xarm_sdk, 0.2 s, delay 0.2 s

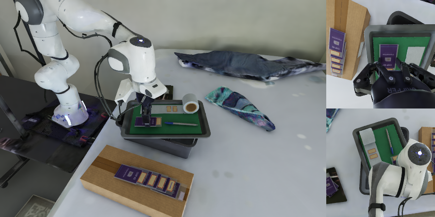R 552 -124 152, 1 -1 -100, -31 95 -1, 56. Camera 805 -671 714, -25 73 -64, 95 32 0
arm.set_servo_cartesian([551.9, -124.1, 151.8, -179.5, 0.7, -162.1])
arm.set_gripper_position(541)

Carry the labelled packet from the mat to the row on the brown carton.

arm.set_servo_cartesian([543.1, -191.4, 175.3, -180.0, 1.6, -168.5])
arm.set_gripper_position(438)
